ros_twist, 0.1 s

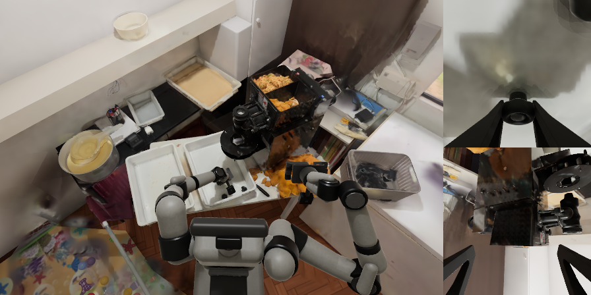R 279 -258 561, 77 -3 -63, 2 100 -2, 89. L 464 46 29, 22 12 -97, -50 87 -1, 30. Camera -146 0 1324, 54 4 -84, 3 -100 -2

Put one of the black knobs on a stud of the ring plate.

right_twist: {linear: {x: 0.000, y: 0.000, z: 0.000}, angular: {x: 0.00, y: 0.00, z: 0.00}}
right_gripper: {position: 0.089}
left_twist: {linear: {x: 0.016, y: -0.004, z: 0.191}, angular: {x: -0.02, y: -0.02, z: -0.01}}
left_gripper: {position: 0.023}
